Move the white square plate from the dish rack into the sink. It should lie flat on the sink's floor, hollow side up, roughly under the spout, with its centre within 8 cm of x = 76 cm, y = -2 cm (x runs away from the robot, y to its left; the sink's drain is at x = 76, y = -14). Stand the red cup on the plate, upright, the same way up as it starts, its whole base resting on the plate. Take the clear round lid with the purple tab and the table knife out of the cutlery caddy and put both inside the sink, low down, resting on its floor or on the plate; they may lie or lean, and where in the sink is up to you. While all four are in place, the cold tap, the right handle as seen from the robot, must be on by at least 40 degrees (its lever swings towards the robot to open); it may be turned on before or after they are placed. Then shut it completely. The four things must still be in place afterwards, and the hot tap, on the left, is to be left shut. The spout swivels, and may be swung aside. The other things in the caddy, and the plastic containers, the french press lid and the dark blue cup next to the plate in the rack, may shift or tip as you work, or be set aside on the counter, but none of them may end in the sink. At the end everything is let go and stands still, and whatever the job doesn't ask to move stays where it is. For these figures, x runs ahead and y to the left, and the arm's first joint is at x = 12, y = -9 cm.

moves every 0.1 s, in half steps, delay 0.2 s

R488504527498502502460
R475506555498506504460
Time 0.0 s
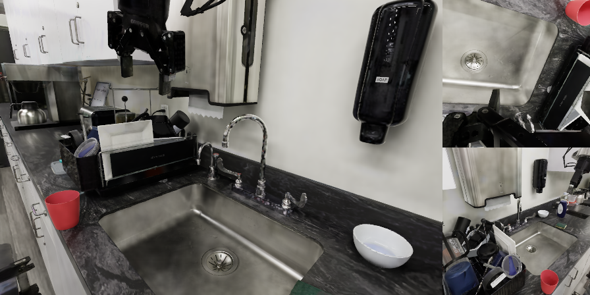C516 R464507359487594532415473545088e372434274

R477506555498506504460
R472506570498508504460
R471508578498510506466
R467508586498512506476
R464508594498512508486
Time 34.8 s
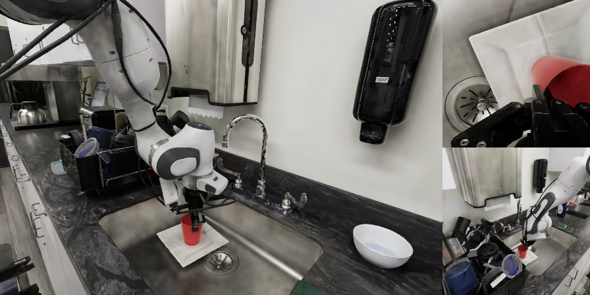C516 R482618410496599512466487593004e431469343

R498506500
R496506500
R496506498
R496506498
R496504498
R496504498
R496504498
R496504498
R496504498
R496504498498500500522
R496504498498500500522
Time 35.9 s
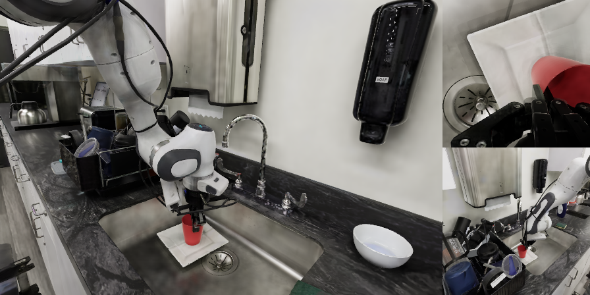C516 R482618411496599513466487593004e432470343

R496504500498500500520
R502496502500500498511
R506486504
R508484504
R504486500
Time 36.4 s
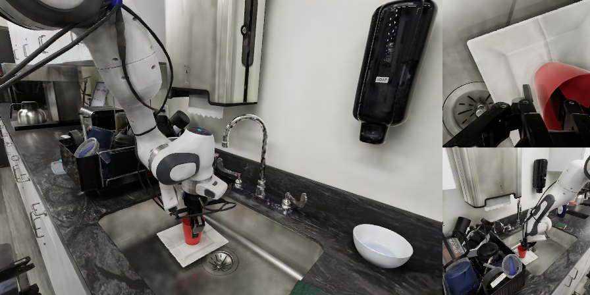C516 R481621410495599512466487593026e433471344

R502488498
R498490494
R498492494
R496494492
R496496492
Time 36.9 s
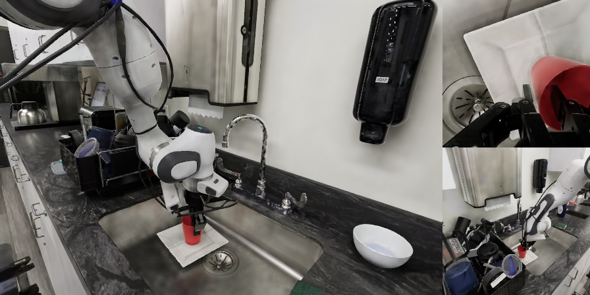C516 R483619412496599513466486593026e432471344

R497468486
R497440484
R493400480498494502516
R485370475498488502516
R478366475498472502513
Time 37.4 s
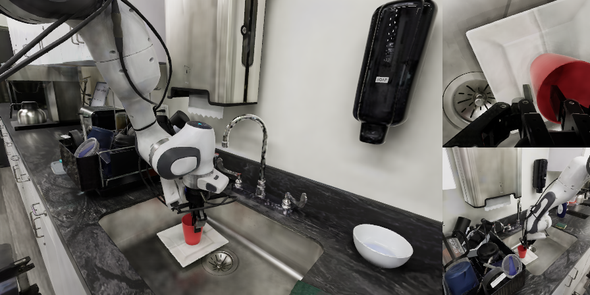C516 R483613411497599513465487593029e430466341

R472374472500458500500
R465392476500450504500
R463406478500446506500
R461416484502444508500
R461418490501442510500
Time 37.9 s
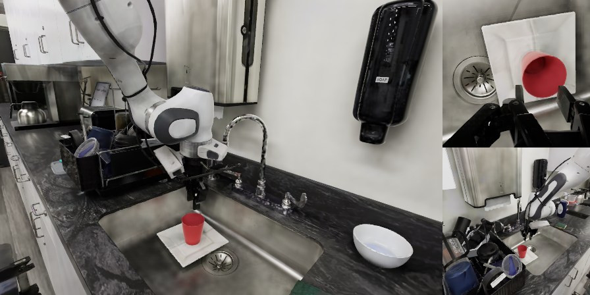C516 R479591409495599511445488583043e422453333

R456422493503442510500
R454422497505442512500
R450424503507442512500
R445426507507442512500
R441428512509444515500
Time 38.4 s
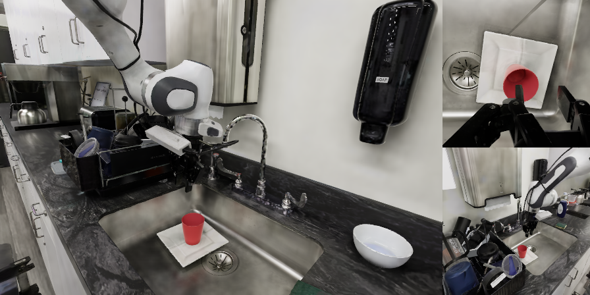C516 R471576407486599507420485558043e417446326

R437430518511444515500
R435434522513444517500
R434436526515444517500
R434440528517446517500
R432442530519446517500
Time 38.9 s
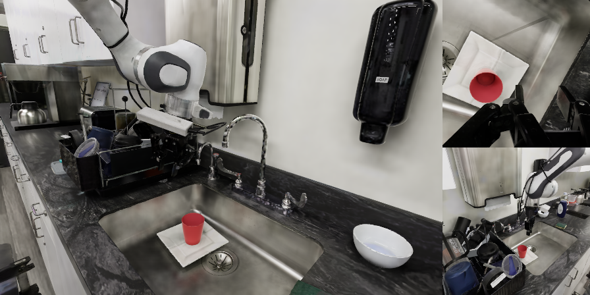C516 R459565408478597502406478526043e412442323

R432444532519446517500
R430446534519446519500
R430448538521446519500
R429448540523446519500
R429450542523448519500
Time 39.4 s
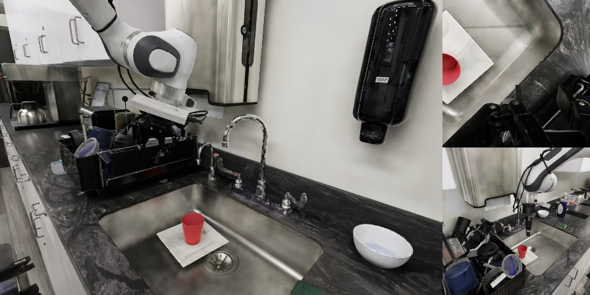C516 R445558411469595499405469492043e407440322

R429450544525448520500
R429452546525448522500
R427454548527448522500
R427456550527448522500
R427458552529450524500
